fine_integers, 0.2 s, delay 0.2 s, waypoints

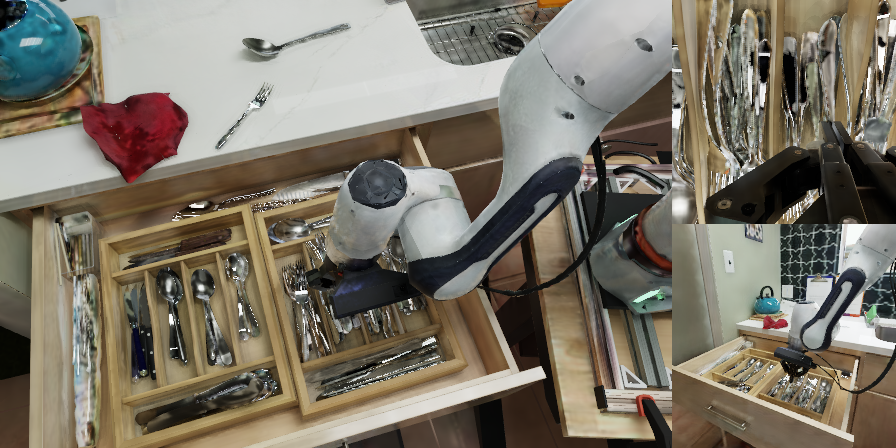R 557 78 -122, 14 4 -99, 92 37 15, 5. Camera 546 377 708, 2 -46 -89, -100 -5 0
55663,7801,-12239,17104,25196,1738,519

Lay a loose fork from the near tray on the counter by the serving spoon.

54514,7156,-9051,17025,25391,1797,21
